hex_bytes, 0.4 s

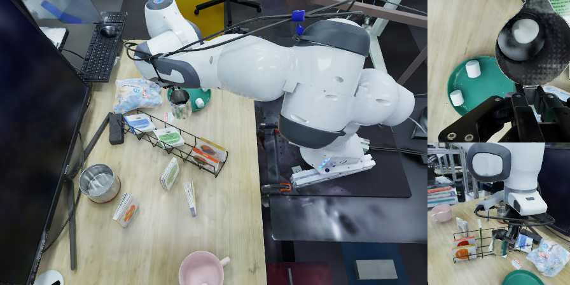R -132 790 670, 1 100 3, -95 2 -32, 16. Camera 972, 0 87 50, 100 0 0

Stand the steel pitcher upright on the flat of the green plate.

5FC7348C67FB7FB88DFFF
